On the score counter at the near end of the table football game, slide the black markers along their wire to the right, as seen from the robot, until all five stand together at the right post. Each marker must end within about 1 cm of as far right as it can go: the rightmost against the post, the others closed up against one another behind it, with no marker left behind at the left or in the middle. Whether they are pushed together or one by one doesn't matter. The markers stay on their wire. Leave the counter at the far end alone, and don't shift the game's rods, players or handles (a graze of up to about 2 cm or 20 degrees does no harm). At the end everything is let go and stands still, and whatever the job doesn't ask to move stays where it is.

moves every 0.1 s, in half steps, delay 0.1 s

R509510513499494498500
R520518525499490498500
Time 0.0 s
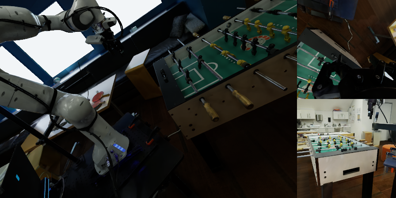C531 R418558478486598515426479564088e363472368

R538536549498480494500
R554550572497472492500
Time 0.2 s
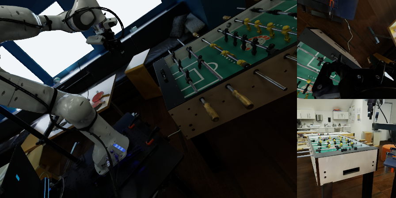C531 R419560479485598515425479563088e364472369

R568566591496462491500
R579578606495456489500
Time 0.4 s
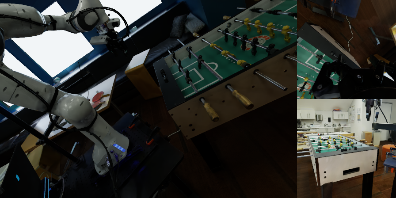C531 R422563482487598514421481559088e368471374

R582588614495454489500
R584592617495452489500
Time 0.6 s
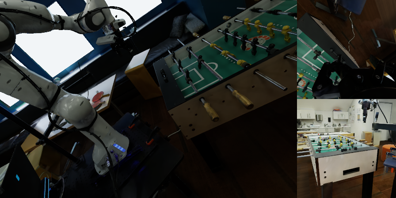C531 R427569488488599511415484551088e374470382

R582596616495452489500
R582598614495452489500
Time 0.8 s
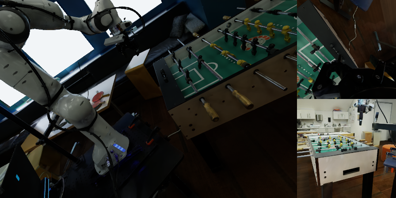C531 R432576495489599509410487541088e381471392

R580602610495452489500
R578606609496452488500
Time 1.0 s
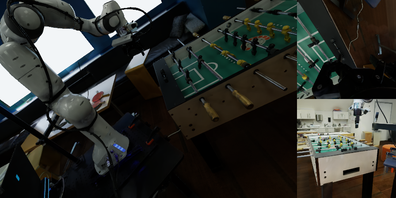C531 R438583502491599506406490531088e388474401

R573610605497452490500
R571614602497452490500
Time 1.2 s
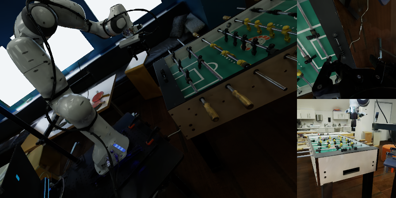C531 R443591509493600504402492521088e394478409

R563610590497456490500
R557604582497460490500
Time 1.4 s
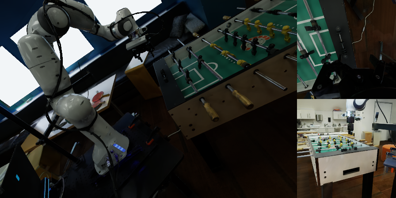C531 R447600514495600502401495510088e400483417

R546584568499466491500
R538568556499472491500
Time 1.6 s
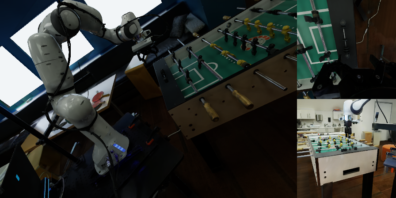C531 R450608519496600500400496501088e404488423

R530542542500478493500
R523524532501484494500
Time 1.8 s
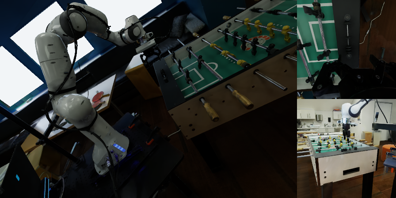C531 R452614522498600499400497495088e407492427

R519508523501488494500
R514498517502492496500
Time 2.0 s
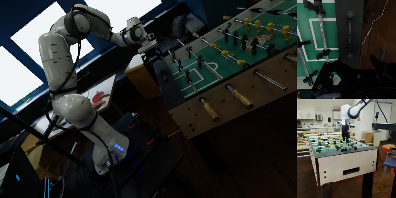C531 R453616523498600499400498492088e408495429

R512494513502494496500
R510494510502494496500
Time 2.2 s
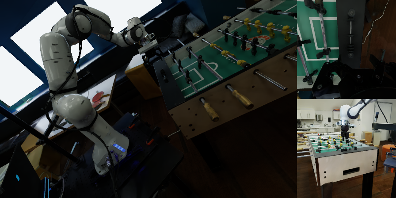C531 R454617524498600499400498491088e408495429

R509496509502496496500
R509496509
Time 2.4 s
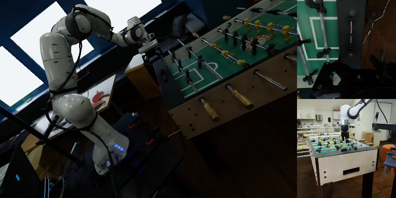C531 R454616524498600500400498491088e408495429

R507498507
R506498505
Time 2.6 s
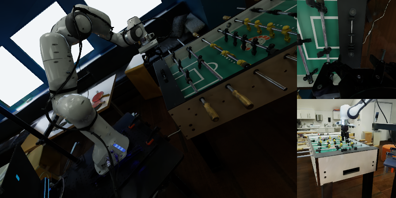C531 R454616525499600500401499490088e408495429

R504500502
hold
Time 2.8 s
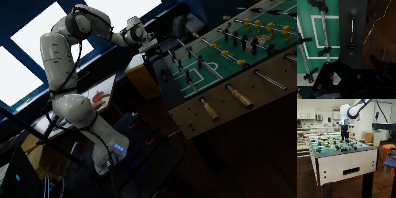C531 R454616525500600500401500489088e408495429

hold
hold
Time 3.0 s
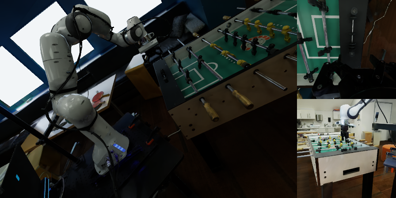C531 R455616525500600500401500489088e408495429

hold
hold
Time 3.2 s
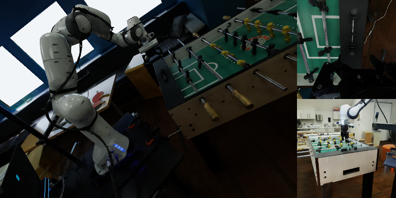C531 R455616525500600500401500489088e408495429

hold
R500518503500500500492
R500538507500500500492
R501562509500500500483
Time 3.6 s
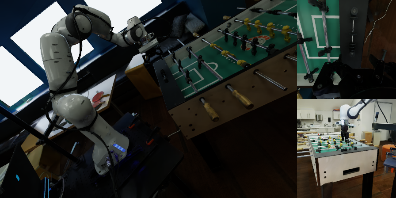C531 R455617525500600500401500489083e408496430

R503576510498500501489
R503572510498502501492
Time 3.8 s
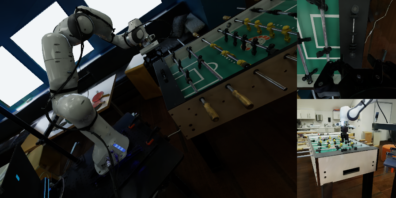C531 R455621526500600500401500489073e409498431

R504564512500502500492
R504550509500502500491
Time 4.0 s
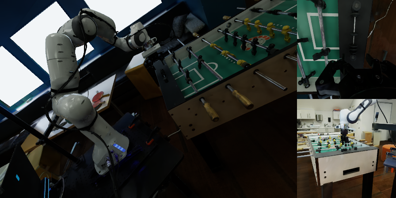C531 R455627526500600500401500489068e410501433

R503538508500502500494
R502530506
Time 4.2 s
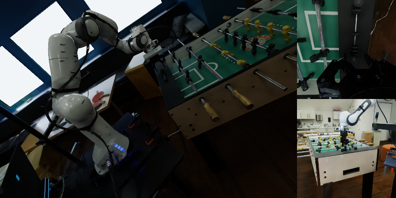C531 R455631526500600500401500488060e411503435

R502524506
R501516504
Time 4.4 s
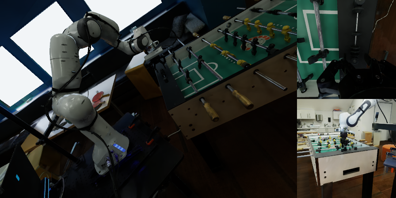C531 R455633527499600500401499488060e412504436

R502514503500502500487
R502514503500502500487
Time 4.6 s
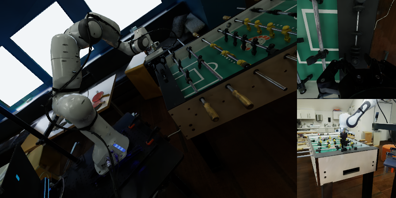C531 R455635527499600500401499488059e412505436

R501516502500502500490
R501518502
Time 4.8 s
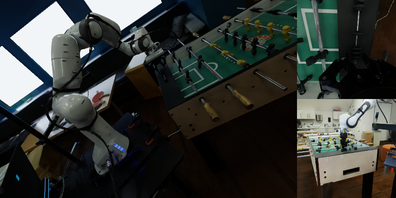C531 R455635527499600500401499488048e412506437

R501514502
R501508502
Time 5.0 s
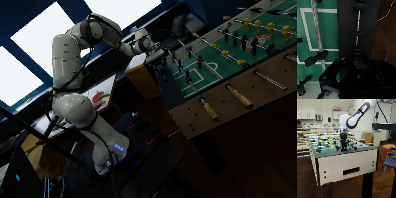C531 R455637527499600500401499488047e412506437

hold
hold
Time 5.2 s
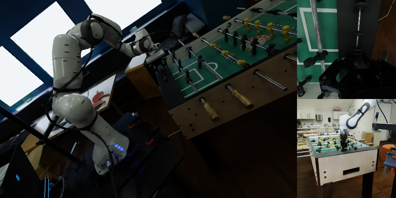C531 R455638527499600500401499488047e413507437

hold
hold
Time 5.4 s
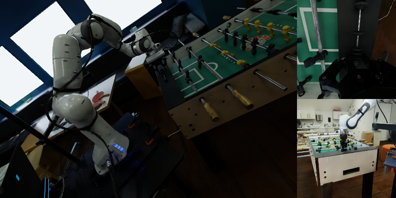C531 R455638527499600500401499488047e413507437

hold
hold
R499500498499502498460
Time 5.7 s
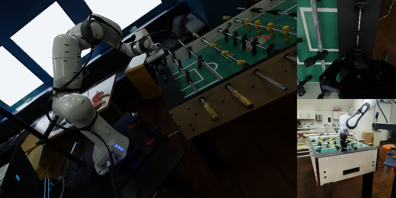C531 R455638527499600500401499488047e413507437

R499500498499502498460
R497500500500502500460
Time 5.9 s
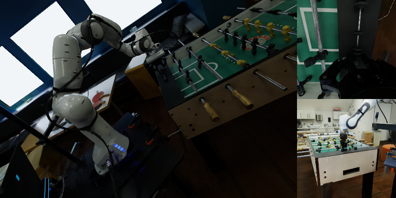C531 R455638527500600500401500489040e413507437

R502500499500502500466
R503500498500502500469
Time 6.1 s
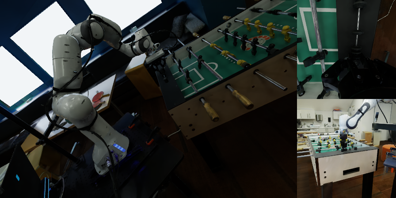C531 R455638528500600500401500489032e412507438

R503500498500502500469
R503500498500502500469
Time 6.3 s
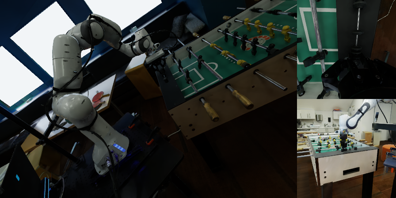C531 R455638527500600500401500489032e412507437

R503500498
R503500498
R503500498
R503500498
R504500482
R507500465
R509500441
R511500420
R514500406
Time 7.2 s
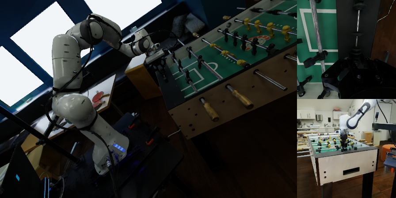C531 R455638526500600500401500489032e412506437

R513500405
R511500413
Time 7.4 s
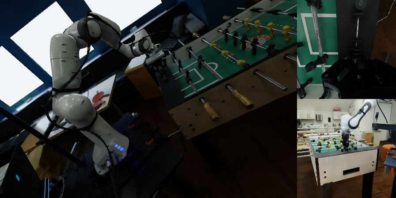C531 R455638521500600499401500489032e412504435

R511500423
R510500431
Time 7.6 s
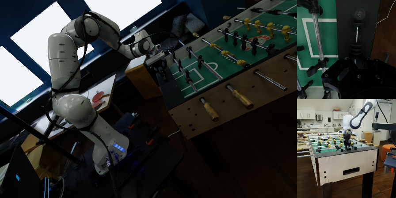C531 R456638517500600499401500489032e412501433

R510500439
R507500445
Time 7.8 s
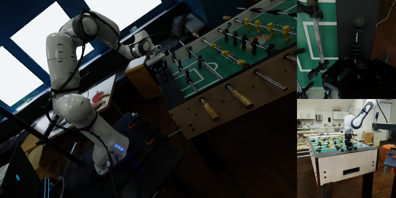C531 R456638514500600499401500489032e412500431

R508500453
R507500455
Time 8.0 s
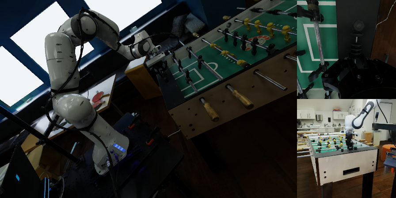C531 R456638512500600499401500489032e412499431

R508500457
R507500455
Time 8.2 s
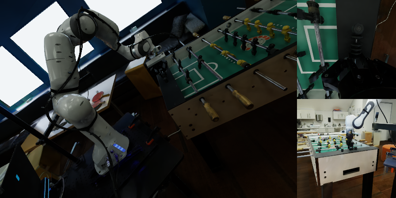C531 R457638510500600499401500489032e412498430

R506500461
R505500466
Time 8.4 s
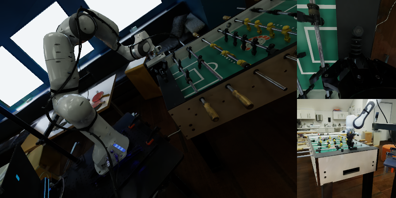C531 R457638509500600499401500489032e412498429

R506500474
R506500474
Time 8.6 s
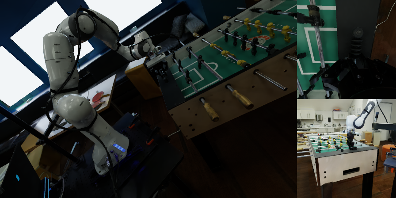C531 R457638508500600499401500489032e412497429

R506500474
R506500474
R506500474
R506500474
R506500474
R506498474501500502540
